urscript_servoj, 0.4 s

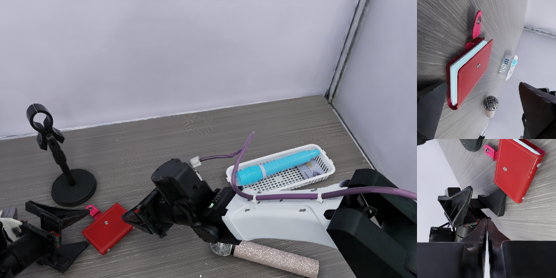R joints 44 107 65 6 1 90, 346 84 121, 58 56 -58, -42 -41 -81, 0. L joints 4 108 32 43 39 -70, 379 202 48, 71 -57 -42, 35 -24 91, 88. Camera -41 5 741, 67 -14 -73, -20 -98 1
servoj([0.7656, 1.8744, 1.1418, 0.1053, 0.0140, 1.5721]) # right
rq_move(255) # right
servoj([0.0738, 1.8813, 0.5560, 0.7590, 0.6726, -1.2241]) # left
rq_move(7) # left

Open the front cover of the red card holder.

servoj([0.7623, 1.8818, 1.1456, 0.1015, 0.0041, 1.5640]) # right
servoj([0.0759, 1.8792, 0.5556, 0.7841, 0.6872, -1.2284]) # left
rq_move(6) # left
